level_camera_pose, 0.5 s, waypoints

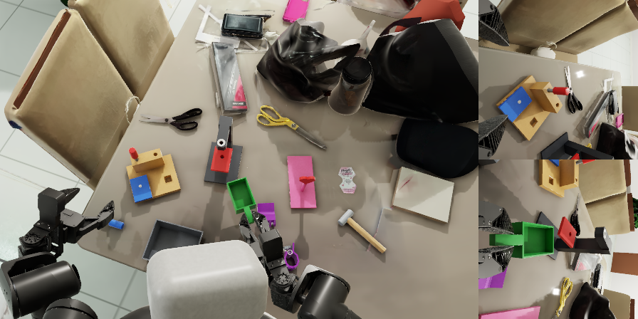R 42 1073 330, -28 46 84, 95 0 32, 16. L -361 1021 373, 26 58 77, 94 3 -34, 92. Camera 1164, 1 91 42, 100 -1 0
R511768333472546584595500532016 L410755343526558577594503466092

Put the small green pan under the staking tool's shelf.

R509771334470546584594500533000
